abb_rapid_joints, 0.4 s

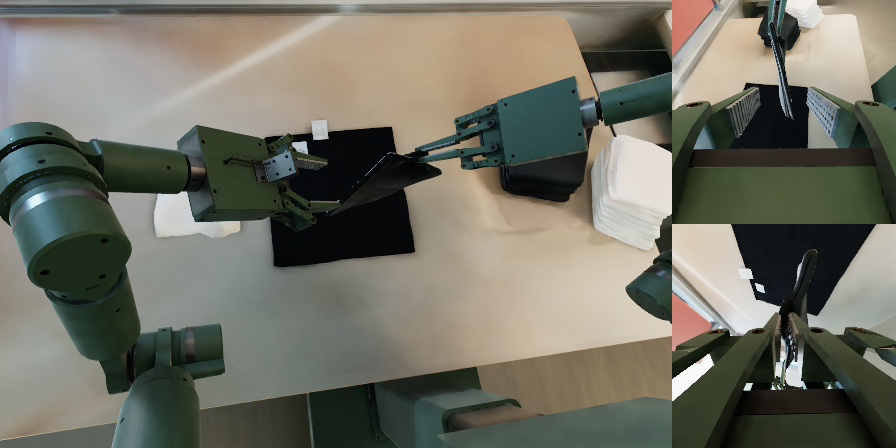R joints 154 -112 57 75 43 -92 -38, 480 60 256, 17 67 -72, -96 -5 -28, 9. L joints -122 -78 96 -125 -68 113 29, 431 239 272, 19 -71 -68, -98 -17 -10, 59. Camera 214 308 774, 29 -15 -95, -13 -99 12
T_ROB_R: MoveAbsJ [153.6,-111.7,56.6,74.6,43.5,-91.8,-38.1], vmax, fine, tool0;
T_ROB_R: g_MoveTo 8.7;
T_ROB_L: MoveAbsJ [-122.3,-77.8,96.0,-125.4,-67.6,113.0,28.7], vmax, fine, tool0;
T_ROB_L: g_MoveTo 59.2;

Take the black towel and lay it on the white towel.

T_ROB_R: MoveAbsJ [154.1,-113.6,58.5,71.7,44.9,-90.9,-36.9], vmax, fine, tool0;
T_ROB_R: g_MoveTo 0.0;
T_ROB_L: g_MoveTo 60.2;
